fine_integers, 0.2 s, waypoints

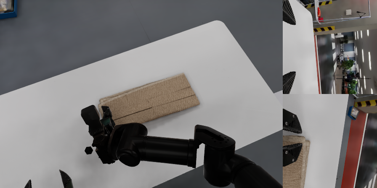R 609 50 58, 81 -10 -58, 0 -99 17, 23. L 442 289 120, 99 -3 -10, -4 -100 -6, 95. Camera 158 55 1064, 41 -16 -90, -38 -93 0
60862,4991,5838,26637,1129,13512,2278,44175,28924,11968,-23095,1141,-20967,9460

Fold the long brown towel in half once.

61063,4880,6118,26552,1124,13584,3020,44175,28924,11968,-23095,1141,-20967,9460
